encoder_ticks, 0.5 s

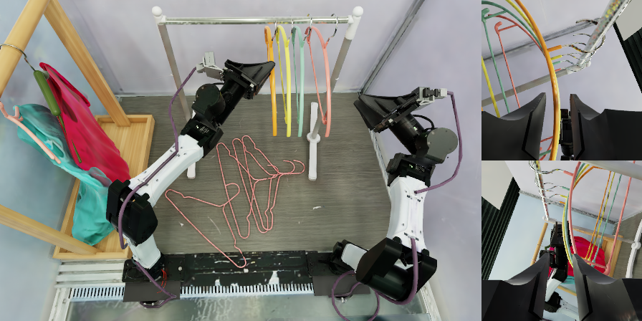R joints -28 70 58 39 -61 101, 336 -291 437, 79 57 22, 31 -7 -95, 31. L joints -36 103 94 27 3 -78, 437 -61 453, 75 -60 29, -35 1 94, 31. Camera -86 28 947, 46 -2 -89, -3 -100 1
1728,2840,2709,2491,1358,3197,31,1633,3219,3115,2350,2077,1156,31

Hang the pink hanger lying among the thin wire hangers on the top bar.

1728,2840,2709,2491,1358,3197,32,1664,3141,2995,2385,2108,1152,32
